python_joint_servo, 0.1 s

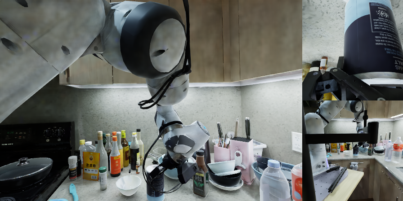R joints -48 47 35 -104 29 138 -116, 646 -50 118, 19 65 -73, -96 28 0, 85. Camera -2 -307 477, 92 39 0, 39 -92 -2
arm.servo_j([-0.832, 0.812, 0.617, -1.817, 0.497, 2.402, -2.025])
arm.gripper.move(0.085)

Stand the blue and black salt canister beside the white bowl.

arm.servo_j([-0.811, 0.829, 0.601, -1.801, 0.480, 2.415, -2.017])
arm.gripper.move(0.044)
